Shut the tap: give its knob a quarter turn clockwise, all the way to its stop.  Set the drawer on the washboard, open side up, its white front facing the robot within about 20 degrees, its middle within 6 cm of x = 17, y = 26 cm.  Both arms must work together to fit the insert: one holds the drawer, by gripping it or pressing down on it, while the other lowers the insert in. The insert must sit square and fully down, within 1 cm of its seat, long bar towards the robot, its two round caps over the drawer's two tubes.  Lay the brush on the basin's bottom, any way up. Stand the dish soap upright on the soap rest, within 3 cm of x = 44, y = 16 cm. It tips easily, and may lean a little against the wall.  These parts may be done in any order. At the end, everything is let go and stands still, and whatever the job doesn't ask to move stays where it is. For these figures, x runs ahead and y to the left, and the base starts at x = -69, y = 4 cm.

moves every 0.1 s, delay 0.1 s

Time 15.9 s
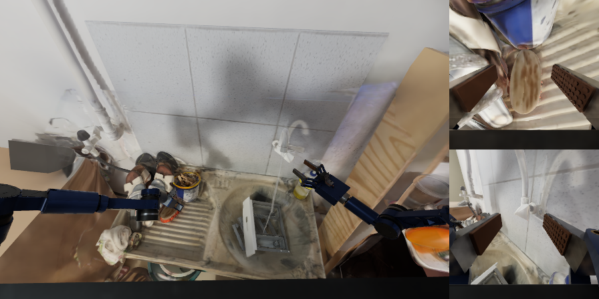C545 R573654381439500579579492561061 L433727378500591540585521452075 E500545

R486498518 L501517506
R488499515 L501514505
R489499513 L502512504
R494500507 L501510503
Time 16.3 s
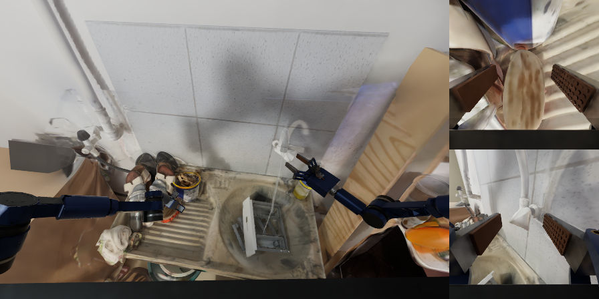C545 R567654389439500579579492561061 L434734381501591540585521451076 E500545

R498500502 L501510502
L506507499498500496500
L511504494496500493500
L510502494495500492500
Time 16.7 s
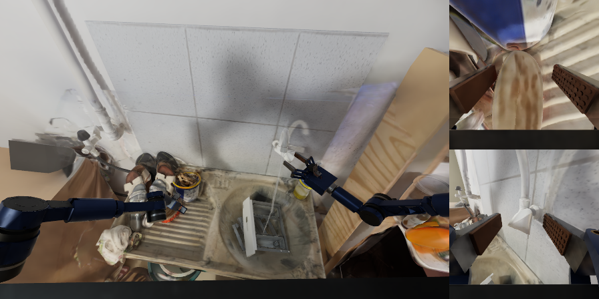C545 R566654390439500579579492561061 L436738380505592538585516450077 E500545

L511501493494499491500
L509501495495499492500
L508501496496499493500
L504500498498499497500
